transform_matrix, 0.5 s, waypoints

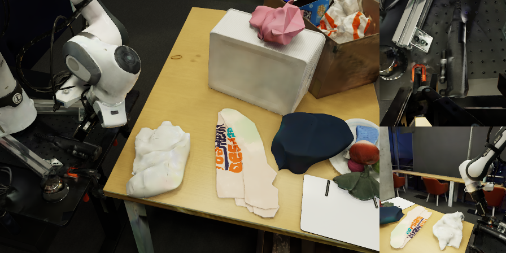R 313 -34 157, -53 0 -85, 0 100 0, 79. Camera 798 -571 866, -19 66 -73, 96 28 0
matrix: -0.847 -0.003 -0.531 0.313 -0.004 1.000 0.000 -0.034 0.531 0.002 -0.847 0.157; gripper: 0.079

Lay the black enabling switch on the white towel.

matrix: -0.847 0.023 -0.531 0.258 0.022 1.000 0.008 -0.036 0.532 -0.005 -0.847 0.066; gripper: 0.080
